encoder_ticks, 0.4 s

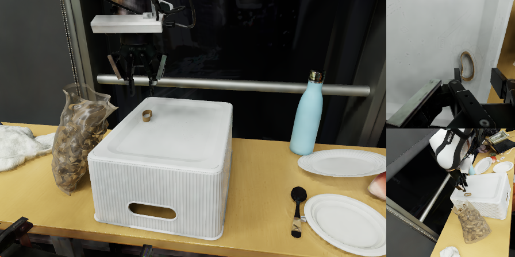R joints 2 26 1 -102 -2 128 -9, 652 31 233, -1 -2 -100, -23 97 -2, 44. Camera 88 -268 443, 86 25 -45, 29 -96 1
2072,2340,2061,886,2022,3506,1949,44

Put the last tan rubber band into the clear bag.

2051,2368,2081,923,2025,3496,1932,43
